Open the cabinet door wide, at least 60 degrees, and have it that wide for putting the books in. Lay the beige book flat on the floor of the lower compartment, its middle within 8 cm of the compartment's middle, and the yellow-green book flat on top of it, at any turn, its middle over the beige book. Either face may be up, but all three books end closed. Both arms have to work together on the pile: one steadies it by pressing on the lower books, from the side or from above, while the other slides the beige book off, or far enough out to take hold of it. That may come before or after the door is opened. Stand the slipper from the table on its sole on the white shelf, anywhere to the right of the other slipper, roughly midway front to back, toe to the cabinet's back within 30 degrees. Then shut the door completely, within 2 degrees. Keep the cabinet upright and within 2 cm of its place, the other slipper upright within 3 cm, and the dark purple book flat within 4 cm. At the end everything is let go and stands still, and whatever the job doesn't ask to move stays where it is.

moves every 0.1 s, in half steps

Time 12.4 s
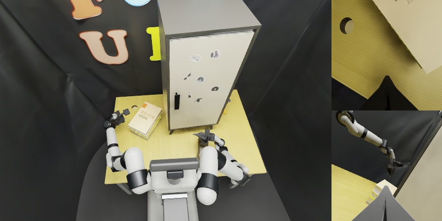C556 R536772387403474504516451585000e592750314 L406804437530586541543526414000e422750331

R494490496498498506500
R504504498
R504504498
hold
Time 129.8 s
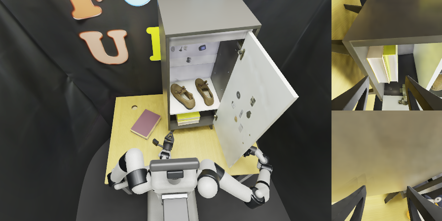C556 R600776372415523548522433571053e599743285 L498787395523512597513401509046e421755310

R488498497 L451508473498496506500
R484500495504500502500 L453502476500496506500
R478500493506500502500 L443496473502496506500
R472500493508498500500 L430496466502496506500
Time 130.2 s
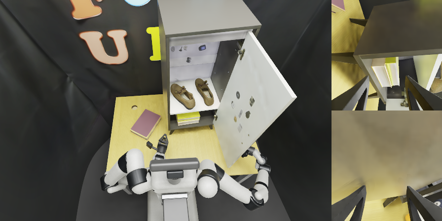C556 R596776371415521548522431569053e598744283 L487786391519511597516402508046e413749305

R480500495506500500500 L453504476498498506500
R478500497506500502500 L453502476498498506500
R470498496506502504500 L445494471498498506500
R464498496508500504500e471528478 L430494464498496508500
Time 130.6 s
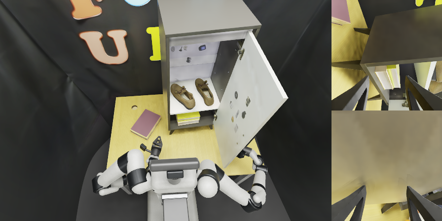C556 R591775370415518549522428566053e595746281 L476784386517512598520402509046e406742302

R476500495 L451504475496498506500
R466502498506502502500 L483504489
R446498501506502504500 L500504496
R430494504507504510500 L504502498
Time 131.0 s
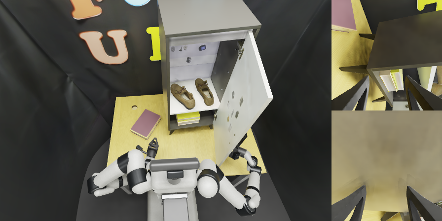C556 R582776370414515549524426563053e589752277 L471785384516514598522403510046e403737300

R427494508505508510500 L504504498
R454498506504508508500e441542479 L504504498
R456498508502508508500e433544482 L502502498
R447500515499512510500
